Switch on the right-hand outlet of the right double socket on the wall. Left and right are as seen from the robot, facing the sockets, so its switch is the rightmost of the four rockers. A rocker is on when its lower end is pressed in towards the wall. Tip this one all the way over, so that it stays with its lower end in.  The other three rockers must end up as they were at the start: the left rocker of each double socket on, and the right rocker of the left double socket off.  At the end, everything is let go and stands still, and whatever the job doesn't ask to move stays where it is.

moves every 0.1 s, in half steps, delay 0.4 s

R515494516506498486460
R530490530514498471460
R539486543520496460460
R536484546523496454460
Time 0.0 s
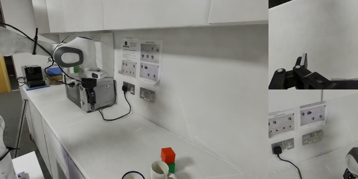C518 R446584429499600506456495590087e341510369

R533482545525494450460
R532480544525494450460
R531480542525494450460
R532480541524494449466
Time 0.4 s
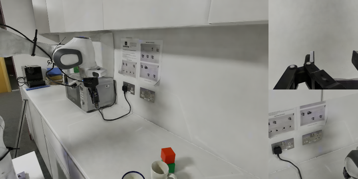C518 R452583434512599512455494589059e339511368

R534482540524494449475
R534482540522494450485
R532482541522494450495
R533482543522494450500
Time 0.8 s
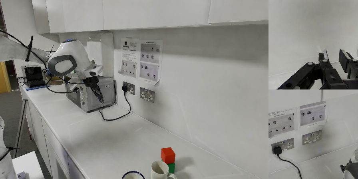C518 R459580443534590526452494587019e335512365

R533484543521494451500
R532488538517496460500
R530492533514496465500
R522494521508498476500
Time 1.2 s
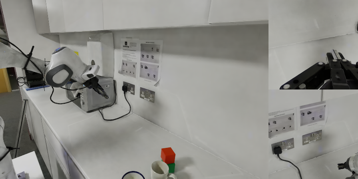C518 R466577449555575537449495586000e334512365

R520494517507498480500
R518492514505500482500
R518492511506500483500
R516494512506500483500
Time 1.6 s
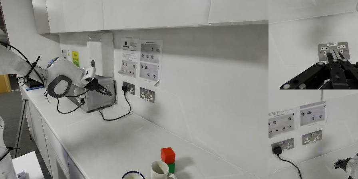C518 R470575455567558545446497584000e338511368

R516496512506498483500
R516496512506498483500
R514498509506500486500
R510500505502500490500
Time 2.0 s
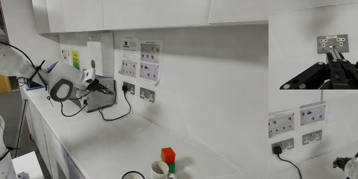C518 R473573458572550548445498584000e342510372

R506500500500500494500
R504496499
R503494497
R503494497
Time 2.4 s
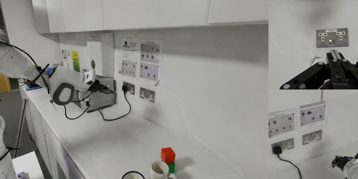C518 R474573460575544550445499583000e345509374

R503496497
hold
hold
hold
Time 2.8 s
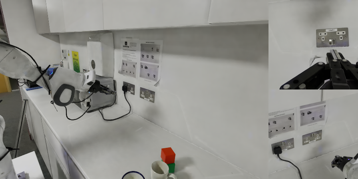C518 R475573460575543550445499583000e346509375

hold
hold
R505500506e507500505
R522498518e522498515
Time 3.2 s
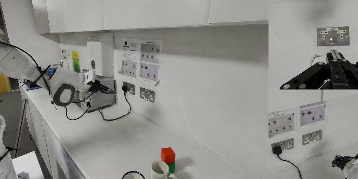C518 R475573460575543550445500583000e346509376

R546496539e548498532
R576494563499498501500e578498550
R606498587e608504572
R631508608497496503500e635514588
R648524624496496504500e654526601
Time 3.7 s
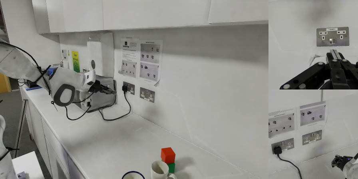C518 R476573461575543550444500583000e347509377

R658540635494494505500e663544608
R658554640494494505500e665560610
R653564639496494504500e659576607
R642570633498496504500e647586599
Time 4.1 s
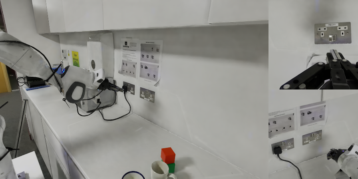C518 R487572471575543551443500582000e359510384

R625572622e630590590
R605566607501498504500e610588576
R585554588e584576559
R561534564e557558542
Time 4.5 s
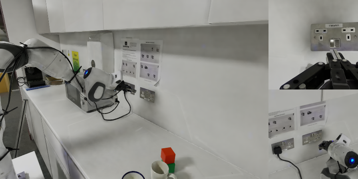C518 R509581489572546552441502581000e382518399

R539514543e533536524
R520500528
R508494520
R502492517
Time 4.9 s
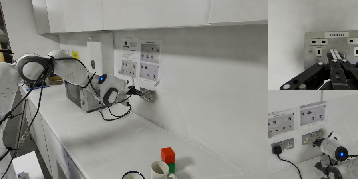C518 R522592501571546553440501580000e395528408

R499494514
R499496514
R498498513
R498500507
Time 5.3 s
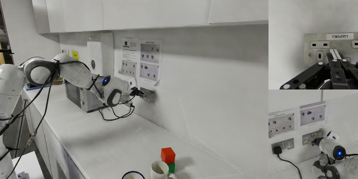C518 R525592502572545553440501580000e398531410

hold
R503502494
R505502493
R503500494
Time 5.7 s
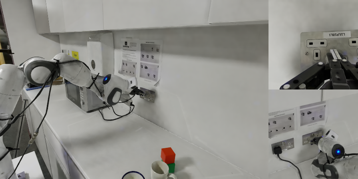C518 R524592505571546553440499580000e398531411

hold
hold
hold
hold
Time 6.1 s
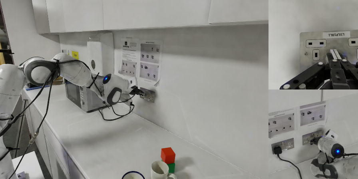C518 R525592504571547553440500580000e398531411

hold
hold
hold
R504500504
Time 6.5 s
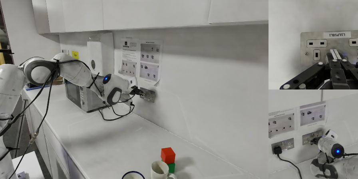C518 R525592504571547553440500580000e398531411

R508498509
R509500510
R512500510
R512502510
R512502510
R511502509
R511502509
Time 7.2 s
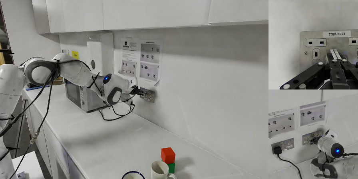C518 R525592505571547553440500580000e398531412

R510502508
R510502508
R510502508
R510500508
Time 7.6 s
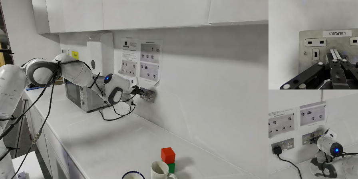C518 R526592506571547553440500580000e399533412

R508500506
R507500505
R507500505
R507500505
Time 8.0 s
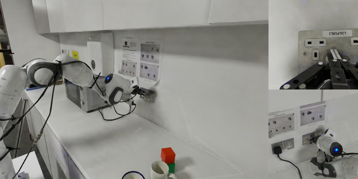C518 R527592507571547553440500580000e399533413

R507500505
R507500505
R507500505
R507500505
R489500491
R473500479
R452488465500498500540
R440478455500498500540
R433470450499498501540
R436470453499498501540
R429460451499498501540
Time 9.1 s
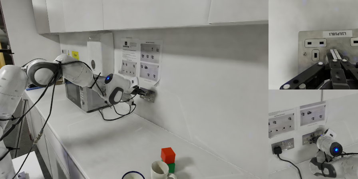C518 R527592506571547553440500580001e399533412

R420452448500498500540
R434462457500498500540
R445476466501498501538
R460492477501498501528
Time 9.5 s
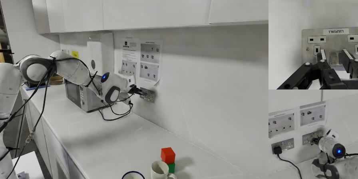C518 R522589502571547552440500580035e395528409

R470502484500498503519
R476504489500498500510
R479500492
R482496492
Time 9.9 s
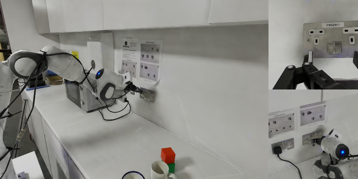C518 R516583498571547553440500580072e389522405

R486494494
R493496495
hold
hold
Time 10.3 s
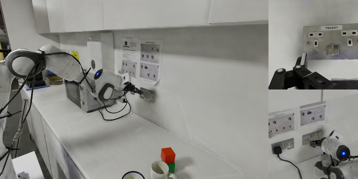C518 R514584497571547553440500580087e388521404

R503500503
R504500504
R504500504
R504500504
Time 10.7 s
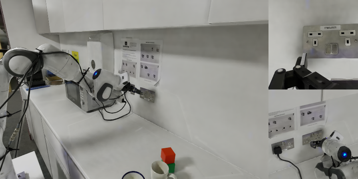C518 R512583495570547553440501580087e387520402

R504500504
R504500504
R504500504
R504500504
R506500503
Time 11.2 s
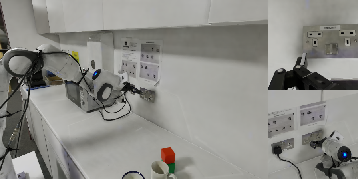C518 R512583496570547553440500580087e387520402

R504500504
R506500503
R504500502
R504500502
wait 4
